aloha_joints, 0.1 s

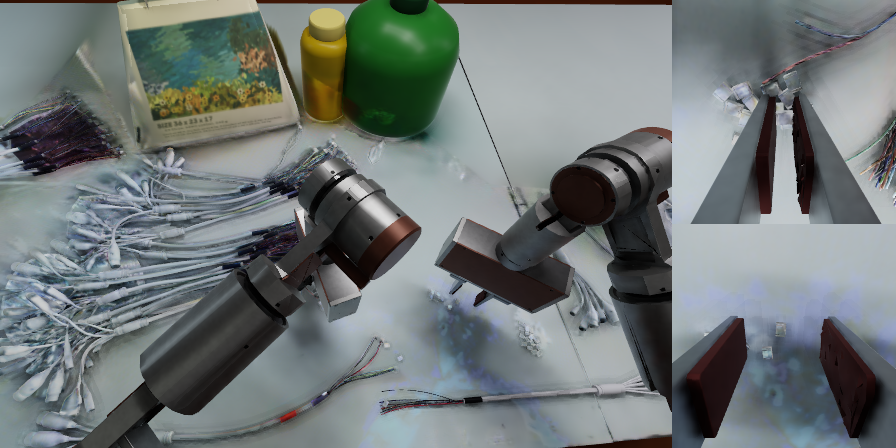R joints 138 -93 -111 -74 16 119 57, 471 -169 39, 0 0 -100, -54 -84 0, 36. L joints -121 -111 137 -70 -9 106 -159, 499 72 16, 0 0 -100, 96 29 0, 8. Camera 303 87 587, 49 -7 -87, -6 -100 4
[-2.109, -1.942, 2.395, -1.224, -0.165, 1.845, -2.779, 0.09, 2.405, -1.617, -1.935, -1.289, 0.278, 2.080, 1.001, 0.43]

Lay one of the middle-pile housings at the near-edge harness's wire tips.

[-2.109, -1.942, 2.395, -1.224, -0.165, 1.845, -2.779, 0.03, 2.405, -1.617, -1.935, -1.289, 0.278, 2.079, 1.001, 0.41]
